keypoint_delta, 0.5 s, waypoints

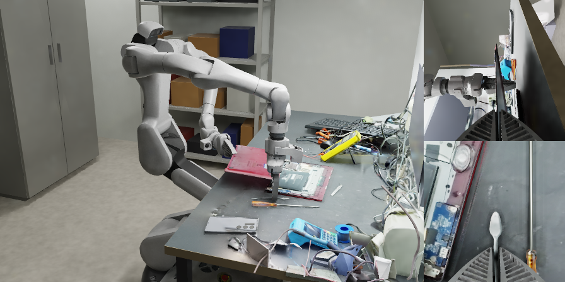R 241 790 1547, 0 100 0, -8 0 -100, 5. L 98 745 1875, 34 -4 -94, 3 100 -3, 3. Base. Camera 810, 0 34 94, 100 0 0

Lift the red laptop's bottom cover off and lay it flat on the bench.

R495493497500500513497500484 L450524520502492501501501501
